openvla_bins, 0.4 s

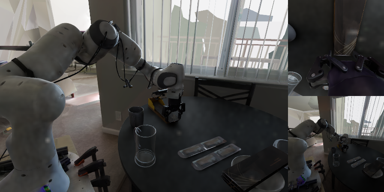R 177 146 1019, -1 93 36, 91 -15 40, 89. Camera 562, 1 -92 -39

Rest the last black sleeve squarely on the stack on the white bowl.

128 128 128 128 127 128 253
